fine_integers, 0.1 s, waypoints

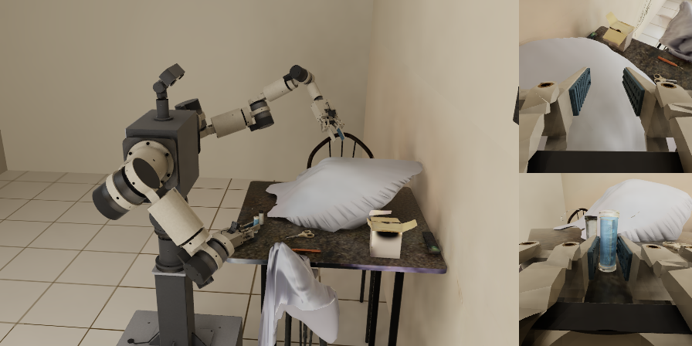R 318 12 29, 59 80 0, 80 -59 0, 19. L 630 296 303, 42 -64 -65, -84 -55 0, 36. Camera 514 -1715 876, -10 93 -34, 99 10 0
31801,1232,2852,-16605,-8429,-16618,1899,62988,29637,30290,22293,-12094,10340,3577

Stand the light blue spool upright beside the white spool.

31802,1226,2851,-16562,-8360,-16573,3822,63054,29596,30183,22290,-12046,10380,3736
